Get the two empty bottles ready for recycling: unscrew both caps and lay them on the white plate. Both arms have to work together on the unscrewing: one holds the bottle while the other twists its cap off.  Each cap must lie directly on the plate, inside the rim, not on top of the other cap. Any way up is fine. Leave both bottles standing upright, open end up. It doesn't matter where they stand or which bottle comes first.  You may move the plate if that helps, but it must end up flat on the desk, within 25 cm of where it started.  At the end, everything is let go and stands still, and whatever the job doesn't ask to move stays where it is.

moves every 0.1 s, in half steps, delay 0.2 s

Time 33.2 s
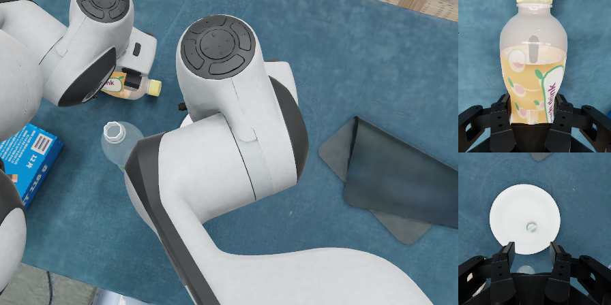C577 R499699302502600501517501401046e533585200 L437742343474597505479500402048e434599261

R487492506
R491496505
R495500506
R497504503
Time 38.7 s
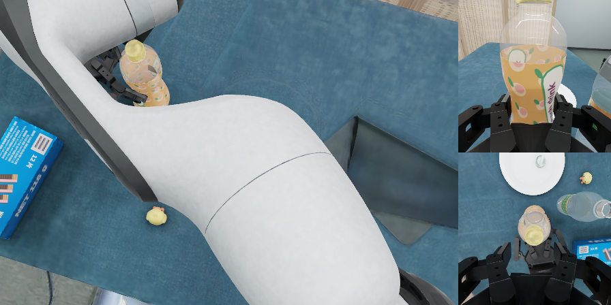C577 R463681335497600497448495415056e520609230 L466717330591524465466493406048e399612273

R504496505506504492500 L496510535510496499490
R504496505506504492500 L497512532508496500490
R504496505507504494500 L499510523506496500490
R503496503505504496500 L500508513
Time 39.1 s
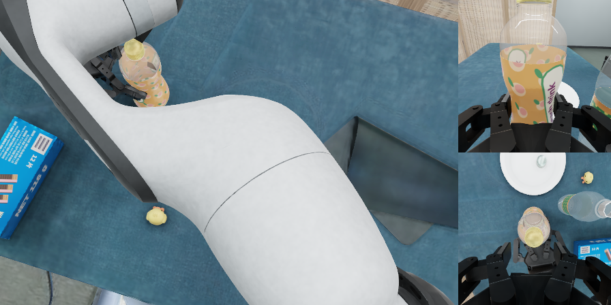C577 R463681335498600497448497415056e520609230 L466717332591524466466496406048e399613273

R504496501 L501504504
R505496496
R505496496
R505496494
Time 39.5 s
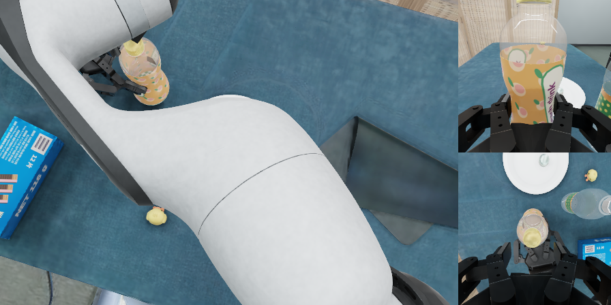C577 R463681336499600500446500416056e520609230 L466719335592525468468498405048e399615274

R503496495
R502498493 L499496498
R502500493 L499496498
R503502495 L499496498
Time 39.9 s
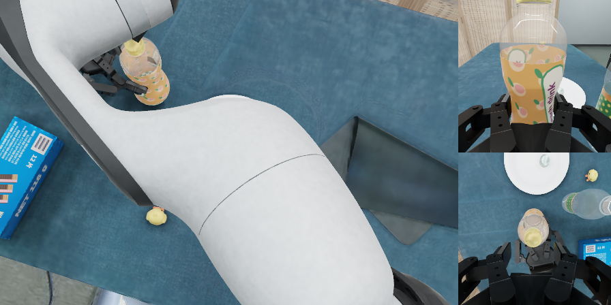C577 R463681336500600500446500416056e520609230 L466719335592525468468498405048e399615274

L499496498
L499496498
L499496498
L499496498
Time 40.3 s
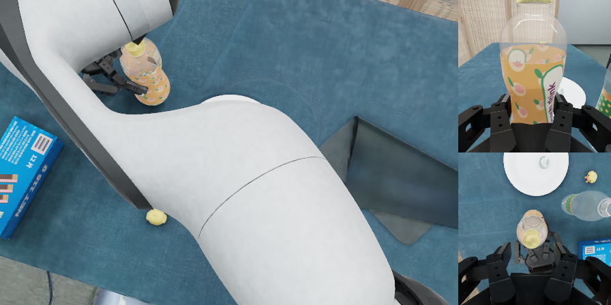C577 R463681335500600500446500416056e520608229 L466719335592525468468498405048e399615274

L499498496
L499498496
L499500496
L501500496
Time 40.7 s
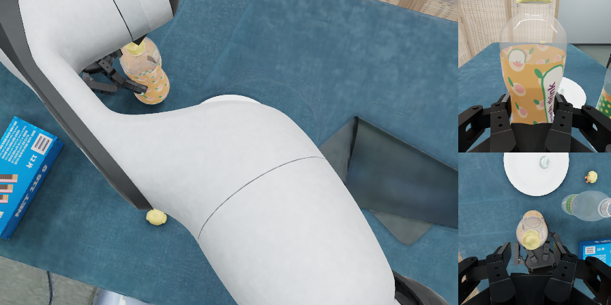C577 R464681335500600500446500416056e520608229 L466718335591525468468498405048e399614274

L501500496
L501500496
L501500496
hold
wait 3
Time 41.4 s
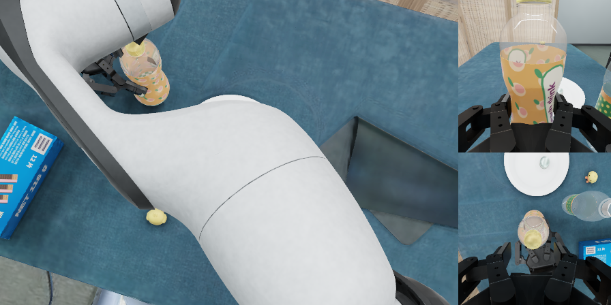C577 R464681336500600500446500416056e520608229 L466718335591525468468498405048e399614274

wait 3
R498524499 L498514501
R499550498 L498524501
R501570498 L500534500
R506582498 L501540502
R506578500 L503540503
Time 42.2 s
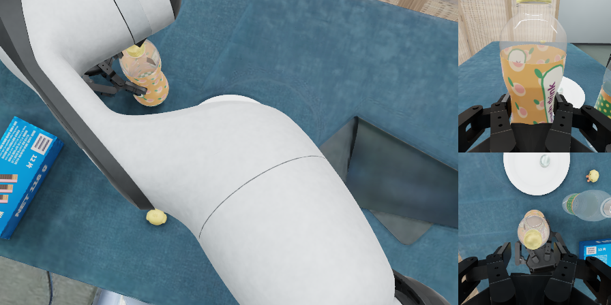C577 R463684335500600501446500416056e520608229 L465719334591526469468497405048e399614274

R505570503 L503540503
R504556505 L504534505
R502544508 L504528507
R502532508 L503522510
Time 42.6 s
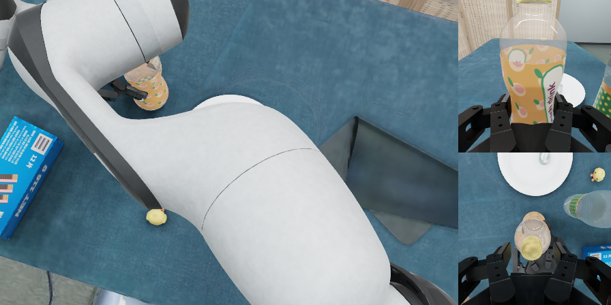C577 R464694334499600500446499416056e521609230 L465723334591526469469496405048e399615275

R502526508 L503518510
R503518510501500498486 L503516511
R503516510501500498486 L503516511
R503514510501500498488 L503516511
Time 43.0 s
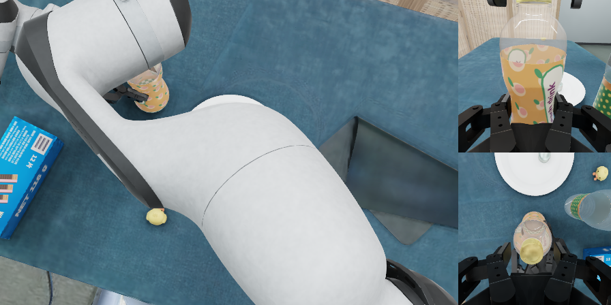C577 R464697334499600499446499416055e521610231 L465724333591526469469496405048e399616275

R503514510 L501514510
R503514510 L500512508
R503514510 L500506506
R503512510
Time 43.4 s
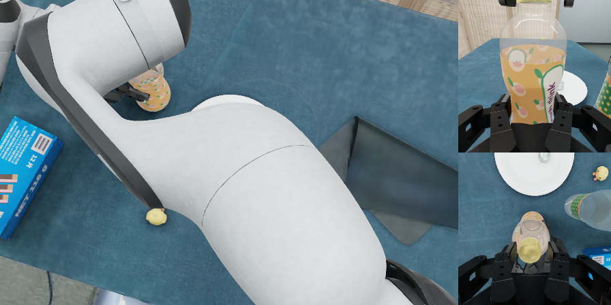C577 R464698334499600499446499416042e521610231 L466725334592526469469497405048e399618276

R500508508 L498498499
R498504507 L496496495
R495498506 L498498492
R495496506500500500460 L498498492
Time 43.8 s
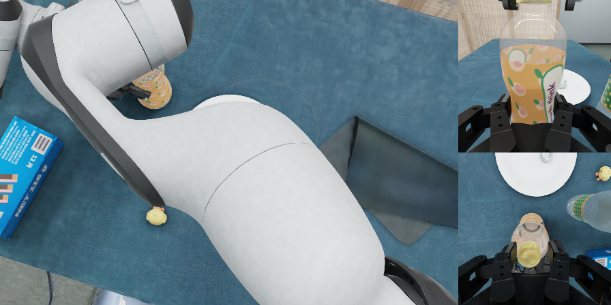C577 R465699335499600500446499416042e521610231 L466726335592525469469498405048e399619277

R497494505500502500460 L498498492
R499496504500502500462 L496498493
R498500499498502501474 L499498496
R498500499498500501473 L499498496
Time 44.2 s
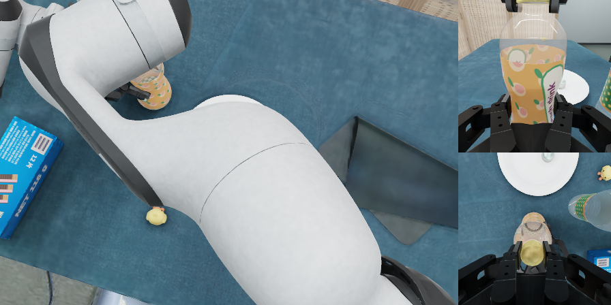C577 R464699335500600500446500416026e521611232 L466726335592525469468498405048e399619277

R498500501498500501473 L499498496
L499498496
L499498496
L499498496
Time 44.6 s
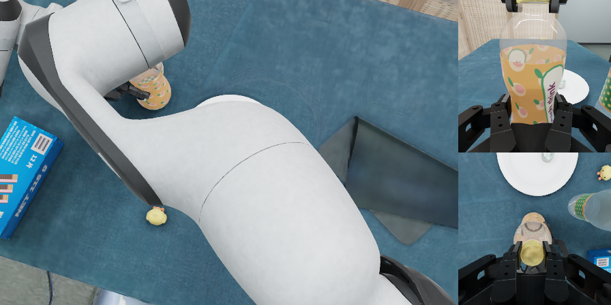C577 R464699335500600500446500416026e520611232 L466726335592525469468498405048e399619277

hold
R498498501500452500490
R498498501500404500490
R500498500500366500490
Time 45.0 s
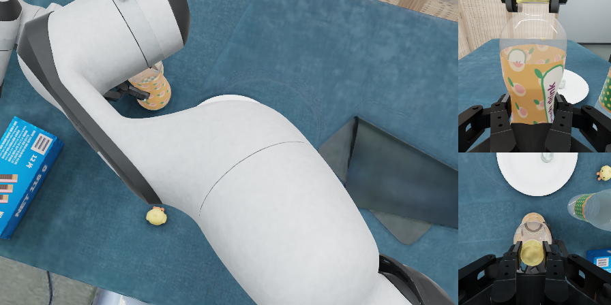C577 R464699335500600500448500415026e520611232 L466726335592525468468498405048e399619277

R500498500501350502490
R502498501499344502490
R502498501501340502490
R502498499501338502490
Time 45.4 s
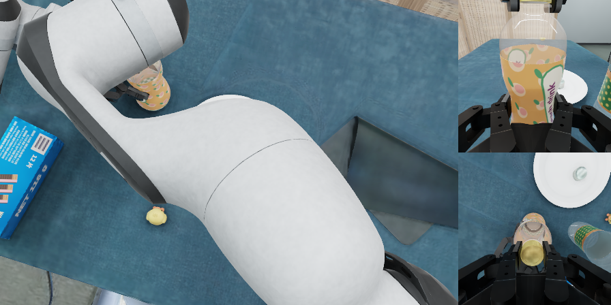C577 R464699335501600500509500400026e522612233 L465726335591525468468498405048e399619277

R502498499500338500490
R502498499500342500490
R502500499500384500490
R504504499500384500490
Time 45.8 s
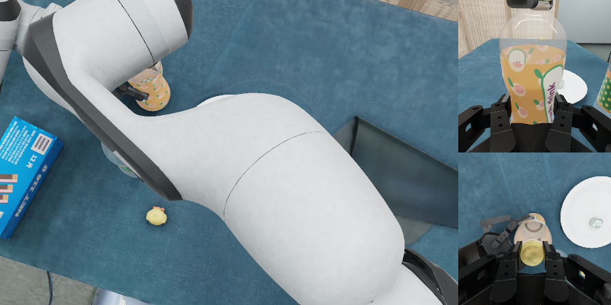C577 R464698335500600500579500438026e525613234 L465726335591525468468497405048e399619277

R504496499500420500490
R504490499500448500490
R504484499500474500490
R501482498500484500490
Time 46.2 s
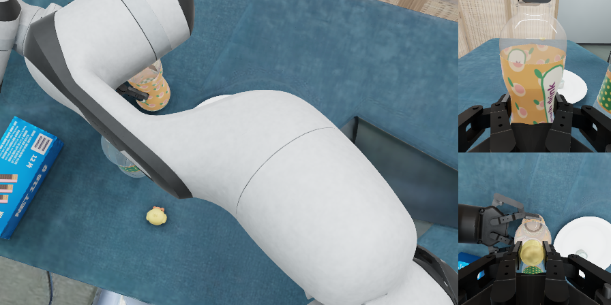C577 R464698336500600500599500486026e526614235 L465726335591525468468497405048e399619277

R501478498500490500490
R501476498500492500490
R501478498502492499490
R501480498502492499490
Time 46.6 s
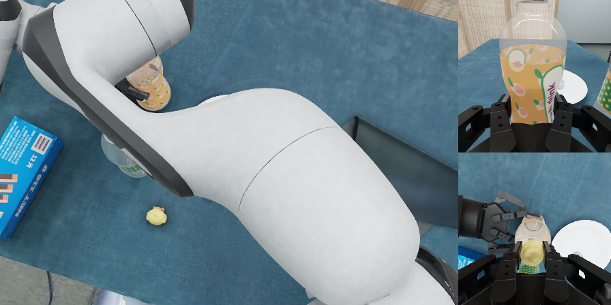C577 R464696336500600499600500491026e526614235 L466726335591525468467497405048e399619277

R505484494500492500490
R504488493499492498490
R503490491499492498490 L499500504
R503492489499492498490 L499500504
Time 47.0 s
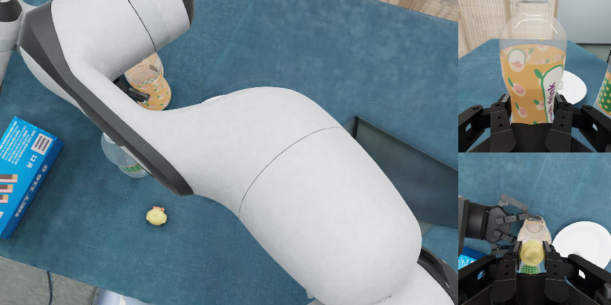C577 R464694337499600500600501491026e526614235 L466726334591525468467497406048e399619277

R503494489499492498490 L499502504
R502494487499492498490 L499502504
R502494487499492498490 L499502504
R505494488499494498490 L499502504
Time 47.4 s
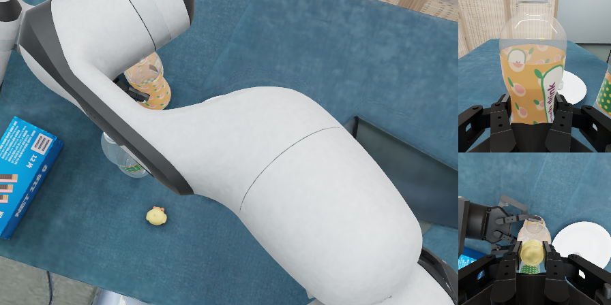C577 R464693337499600500600501492026e526614235 L466726334591525468467497406048e399619277

R505496490 L501502504
R507500494
R507502494
R504502493
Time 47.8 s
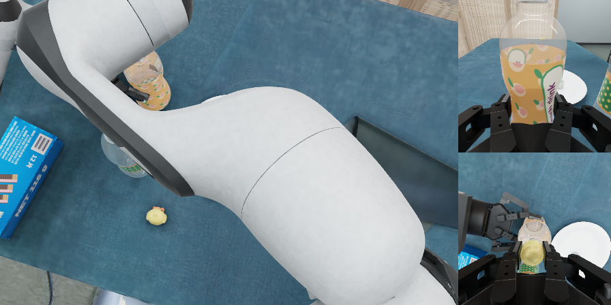C577 R464692336500600500600500494026e527614235 L466726334591525468467497405048e399619277

R502502493
R501498496
R502496499
R502494501
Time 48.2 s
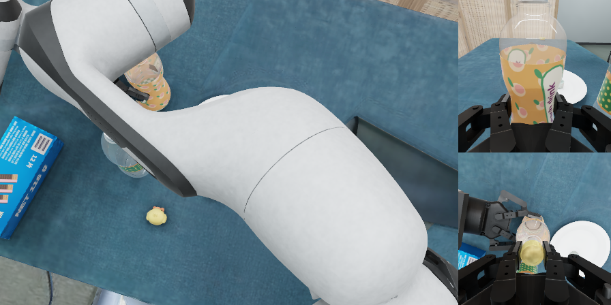C577 R464693335500600499600500495026e527614235 L466726334591525468468497405048e399619277

R501496502
hold
hold
R499504502
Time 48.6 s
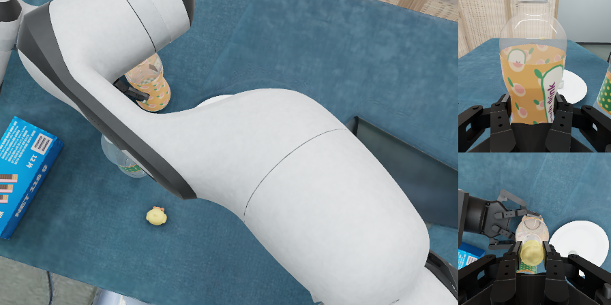C577 R464692335501600500600499495026e527613234 L466726334591525468468497405048e399619277

R501504502
hold
hold
hold
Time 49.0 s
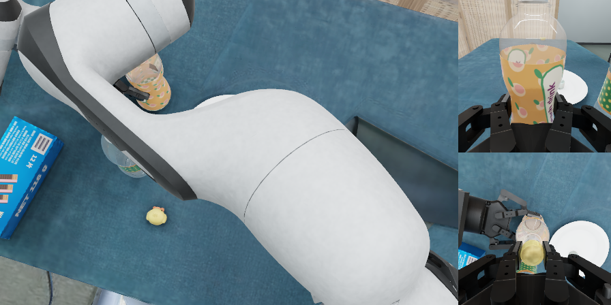C577 R464693335500600500600500495026e527613234 L466726334591525468468498405048e399619277

hold
R518480490500504500490 L500500500499500498537
R540462480500508500490 L500500500499500498537
R557444468500512500490 L500500500499500498537
R547448467499510502490 L500500500499500498531
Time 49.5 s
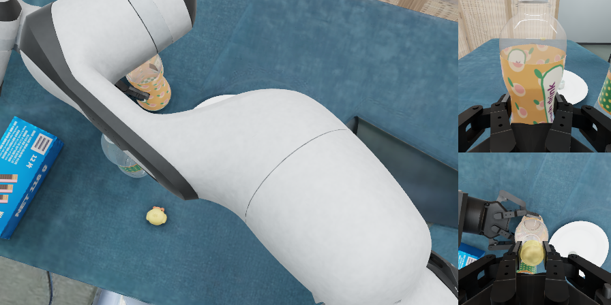C577 R465692335501600500600499494026e528612234 L466726335591525468468498405051e399619277

R552450457497510503490 L500500500500500500519
R552456451497510503490 L500500500500500500507
R561460444497512505490
R545470455497510505490
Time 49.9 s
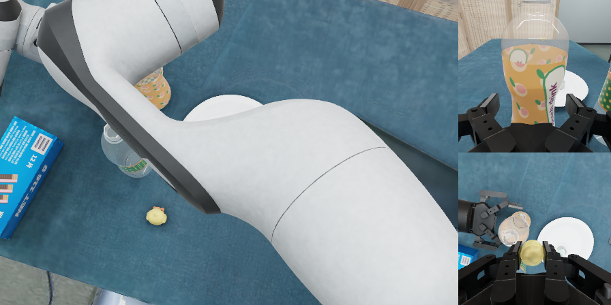C577 R475685333502600501599498489026e532605228 L466726335592525469468498405085e399619277

R552480451497510505490 L479496506
R555488448497510503490 L460490514
R564492443497510505490 L441484520
R547494455499506504490 L446484516
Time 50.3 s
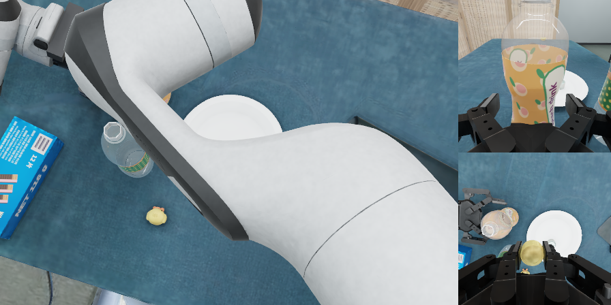C577 R485681328502600501598498483026e536598221 L465726335592525469468498405085e398619277

R547506455499506504490 L439482514
R546520453499506504490 L439482512496506501500
R552534449499506504490 L433480512496508501500
R538526459 L444486508497508503500
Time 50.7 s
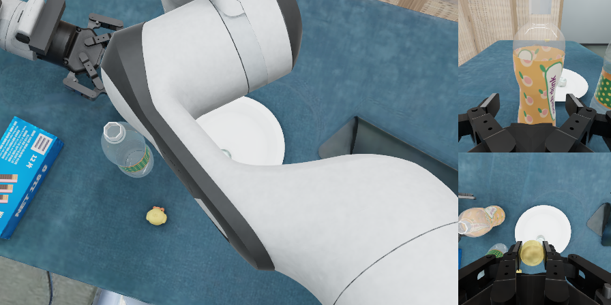C577 R495682323502600500597498476026e539592214 L459723338593524472471499404085e396619276

R531538466499504504490 L442484509495508504500
R525548472499506504490 L440482510493508504500
R525562472499508504490 L434476511493508504500
R516546478499506504490 L446482508493508506500
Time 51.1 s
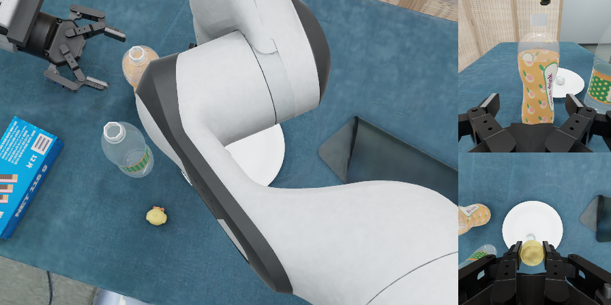C577 R503689317502600500596498472026e540590210 L451720341593524472471501404085e394619275

R510552484499508504490 L461492501493508506500
R503558491501510504490 L477500494493508506500
R500572494501512504490 L487504491493508504500
R497560497501508504490 L488504489493508504500
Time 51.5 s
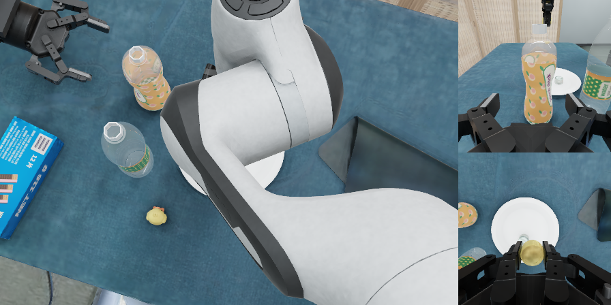C577 R507698314501600499595498469026e541590209 L445717343593524473472501404085e392619275

R491570505501508502490 L489504491493508504500
R484578511501508502490 L490502495495506504500
R480592516501510502490 L491500498497504503500
R478574517499508502490 L494500500
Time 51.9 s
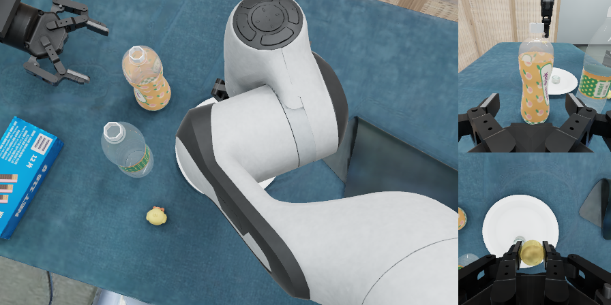C577 R510708311501600500593499463026e542591211 L445717342592524470469499405085e392620275

R474580518499508502490
R473582523501508502490
R472592525501510502490
R474574524501506502490
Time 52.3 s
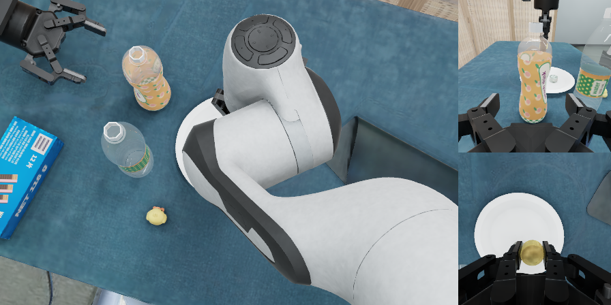C577 R509719311501600500591499458026e544595217 L444717342592525469468497405085e391620275

R472572525499506502490
R471566529
R472560533
R471556536502502499490
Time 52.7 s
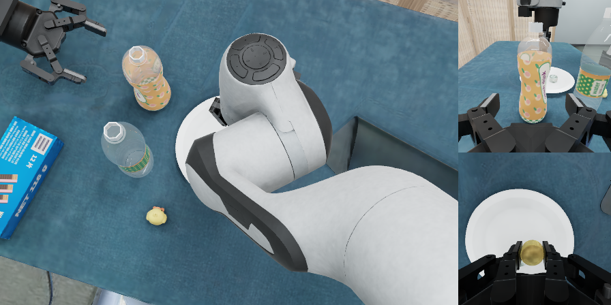C577 R507730311500600499589500455026e544599222 L444717342592525468468497405085e391620275

R473550535
R475544535
R478534532501502502490
R482530530
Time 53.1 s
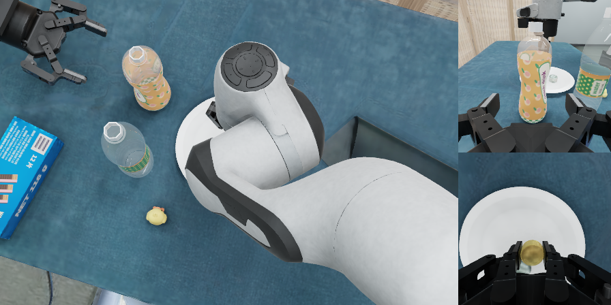C577 R506737311500600500589499453026e543603226 L444718342592525468468497405085e392620275

R484528530
R486528529
R485526527
R485526527
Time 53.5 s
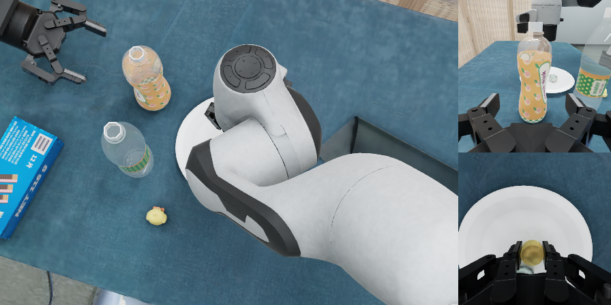C577 R505741312500600499588500453026e543605228 L444718342592525468468497405085e392620275

R483526528
R483520528
R483518528
R485514525
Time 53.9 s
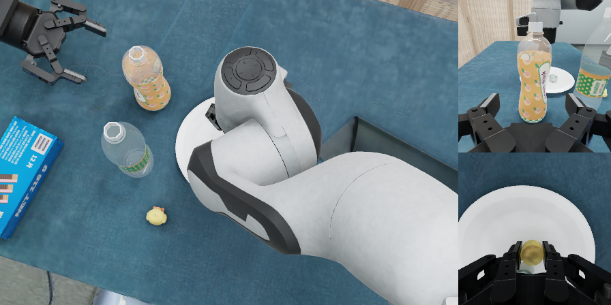C577 R505743312499600499588500453026e543606229 L444718342592525468468497405085e392620275

R485512525
R485512525
R485512525
R486512523
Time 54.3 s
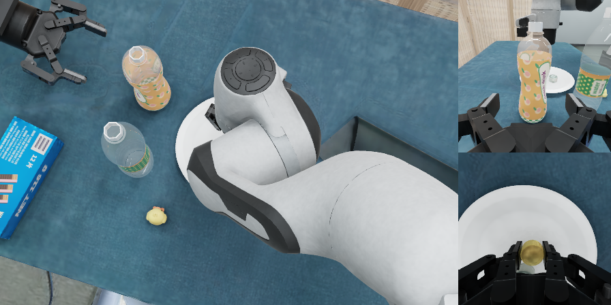C577 R505743312499600499588500453026e543607230 L444718342592525468468497405085e392620275

R491510517
R497506511
R503500503
hold
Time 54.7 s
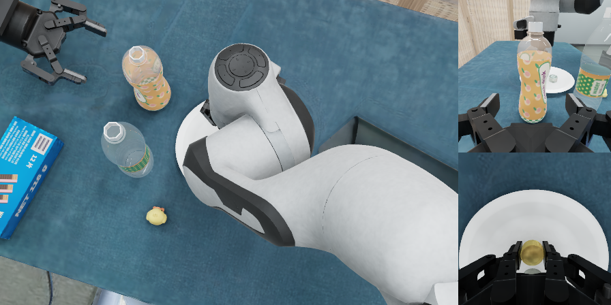C577 R503745315499600500588501453026e542609232 L444718342592525468468497405085e392620275

R503500497
R503500497
R503500497
R503500497
R503500497
R503500497
R503500497
R503500497
R501498498499500498520
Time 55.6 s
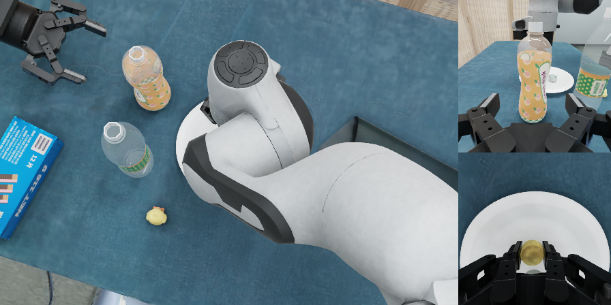C577 R503745316499600500588500453026e542610232 L444718342592525468468497405085e392620275

R501498498499500498520
R501498498500500500520
R500498500500500500511
R496498501
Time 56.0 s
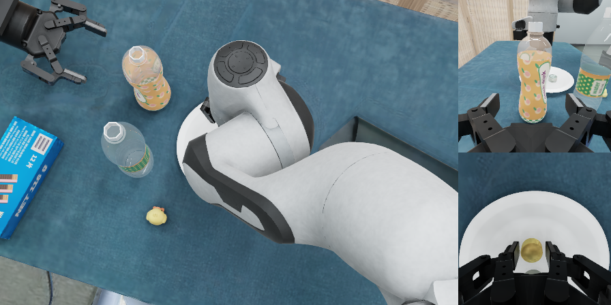C577 R503745315500600499588500453041e542610232 L444718342592525468468497405085e392620275

R496496499
R496496499
R496496499
R496496499
R496496501
R496496501
R498496501
hold
R498452501
R498408501
R502366499
R507340494
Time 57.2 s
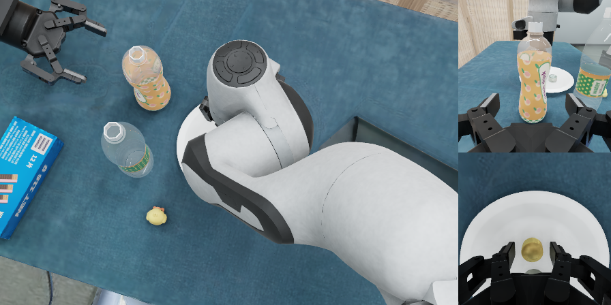C577 R503743316500600500588500453046e542608231 L444717342592525468468497405085e392620275

R511376488
R511426482
R510476478
R507506475495498504500
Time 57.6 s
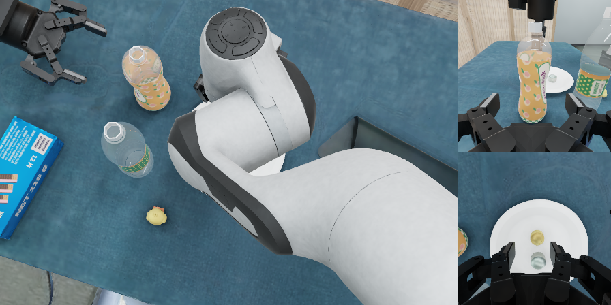C577 R502723318501600502588500452046e541600224 L444717342592525468468497405085e392620275

R505514475493498504500
R504510480495498506500
R502506487
R500500494
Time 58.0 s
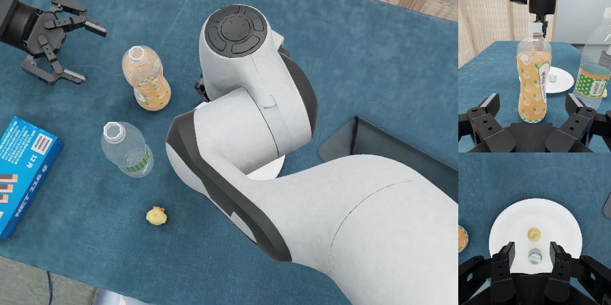C577 R503722316501600501588499452046e541598222 L444717342592525468468497405085e392620275

R498496499
R496496501
R496496501
hold
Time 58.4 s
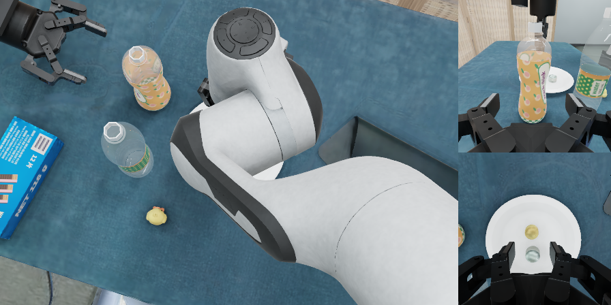C577 R503723315500600499588500453046e542598222 L444717342592525468468497405085e392620275

hold
hold
hold
hold
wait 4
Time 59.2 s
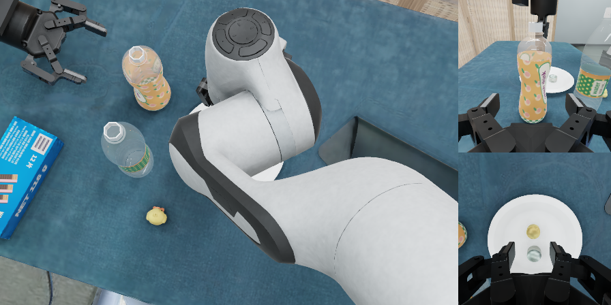C577 R503722315499600500588501453046e542598221 L444717342592525468468497405085e392620275

hold
hold
hold
hold
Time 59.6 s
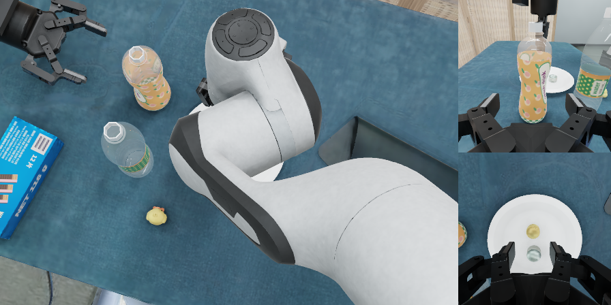C577 R503722315499600500588501453046e542598221 L444717342592525469468497405085e392620275

hold
hold
hold
hold
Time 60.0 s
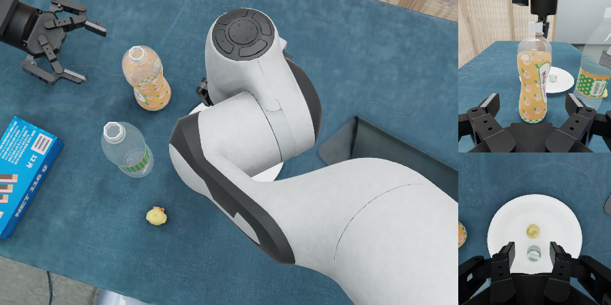C577 R503722315499600500588500453046e542598221 L444717342592525469468497405085e392620275

hold
hold
hold
hold
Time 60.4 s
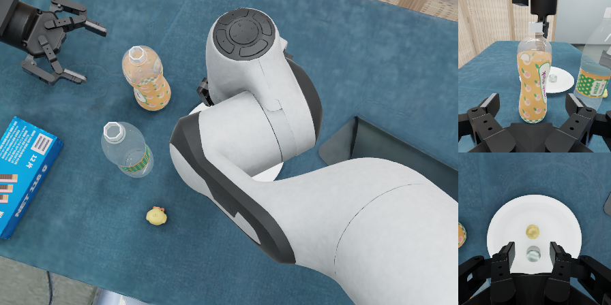C577 R503722315500600500588500453046e542598221 L444717342592525469468497405085e392620275

done
